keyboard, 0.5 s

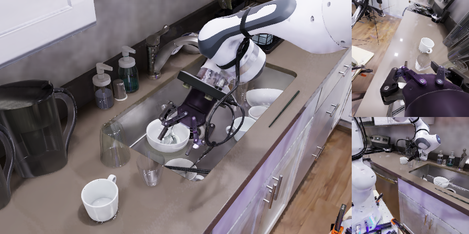R -6 653 698, -51 59 -63, -85 -20 49, 79. Camera 768, 0 62 78, 100 0 0

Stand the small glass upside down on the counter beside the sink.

> a9 f47 w17 k26 j6 z8
